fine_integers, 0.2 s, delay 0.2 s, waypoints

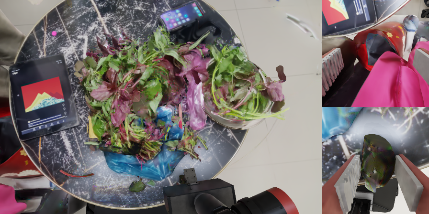R 303 -81 30, 12 4 -99, 9 -100 -3, 33. L 401 411 164, 31 0 -95, -95 -3 -31, 70. Camera 360 18 648, 26 -7 -96, -6 -100 5
30329,-8070,3045,-30986,-1379,-1889,3319,40078,41111,16386,-20830,20266,-3334,7000

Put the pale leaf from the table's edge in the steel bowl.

30691,-8304,5330,-31009,-1426,-2016,2918,40092,40889,16304,-20818,20275,-3338,7000
